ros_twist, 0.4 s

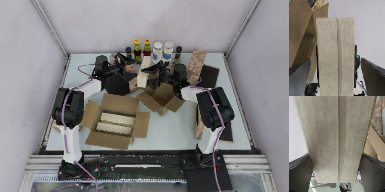R 403 -51 226, 46 89 -7, -23 5 -97, 70. L 473 -13 210, 40 -91 -15, 23 -6 97, 84. Camera -139 -14 951, 50 -3 -86, -8 -100 -1

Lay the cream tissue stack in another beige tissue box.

right_twist: {linear: {x: 0.000, y: 0.000, z: 0.000}, angular: {x: 0.00, y: 0.00, z: 0.00}}
right_gripper: {position: 0.063}
left_twist: {linear: {x: -0.002, y: -0.003, z: 0.002}, angular: {x: 0.00, y: 0.00, z: 0.00}}
left_gripper: {position: 0.085}
